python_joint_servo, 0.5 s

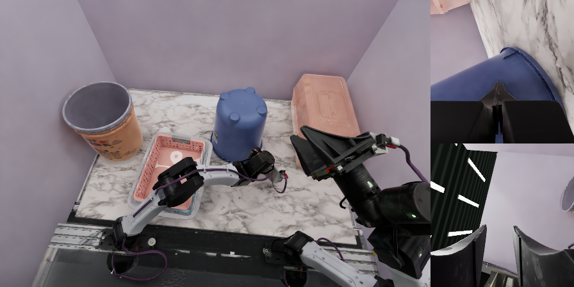R joints 45 39 85 -28 9 87, 125 -170 583, 78 55 29, 24 16 -96, 37. L joints -61 138 98 8 -27 76, 398 -180 78, 77 -44 -47, -39 27 -88, 0. Camera -137 -14 939, 54 3 -84, 8 -100 2
right.servo_j([0.780, 0.688, 1.488, -0.497, 0.163, 1.511])
right.gripper.move(0.037)
left.servo_j([-1.060, 2.406, 1.719, 0.133, -0.471, 1.328])
left.gripper.move(0.000)

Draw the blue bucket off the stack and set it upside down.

left.servo_j([-0.942, 2.343, 1.667, 0.169, -0.443, 1.348])
